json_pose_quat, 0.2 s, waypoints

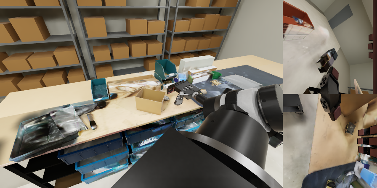R 384 -705 69, 72 50 -48, 41 -86 -29, 100, tips -32 88 164, 24 193 214, 19 220 190, 20 238 159. L 404 480 60, 94 -1 -34, -12 -94 -32, 122, tips -34 -91 164, 70 -223 214, 65 -250 189, 62 -267 155. Base. Head -44 38. Camera 89 -40 655, 56 -55 -61, -70 -72 1
{"right": {"position": [0.384, -0.705, 0.069], "rotation": [0.233, -0.853, -0.117, -0.453], "gripper": 0.100, "thumb": [-0.032, 0.088, 0.164], "index": [0.024, 0.193, 0.214], "middle": [0.019, 0.220, 0.190], "ring": [0.020, 0.238, 0.159]}, "left": {"position": [0.404, 0.480, 0.060], "rotation": [0.096, -0.807, 0.144, -0.565], "gripper": 0.122, "thumb": [-0.034, -0.091, 0.164], "index": [0.070, -0.223, 0.214], "middle": [0.065, -0.250, 0.189], "ring": [0.062, -0.267, 0.155]}, "base": [0.000, 0.000, 0.000], "head": [-0.766, 0.663]}

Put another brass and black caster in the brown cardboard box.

{"right": {"position": [0.384, -0.695, 0.063], "rotation": [0.239, -0.852, -0.122, -0.449], "thumb": [-0.032, 0.088, 0.163], "index": [0.023, 0.193, 0.214], "middle": [0.018, 0.220, 0.190], "ring": [0.019, 0.238, 0.159]}, "left": {"position": [0.404, 0.481, 0.060]}, "head": [-0.763, 0.663]}
